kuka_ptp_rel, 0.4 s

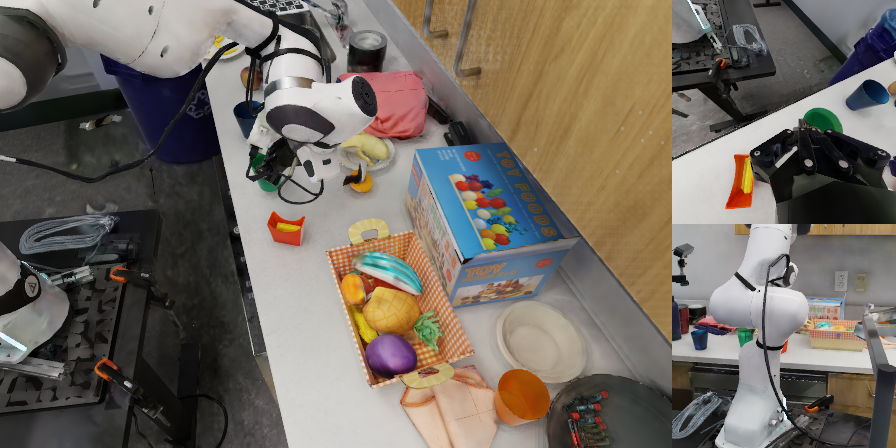R joints 5 31 11 -104 23 103 21, 464 246 106, -57 34 -75, 34 93 16, 3. Camera 539 -469 800, 8 62 -78, 99 -12 0

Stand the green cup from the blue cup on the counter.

PTP_REL {A1 -0.05, A2 0.74, A3 0.15, A4 -0.03, A5 -0.13, A6 0.75, A7 -0.19}
GRIP(0.3)
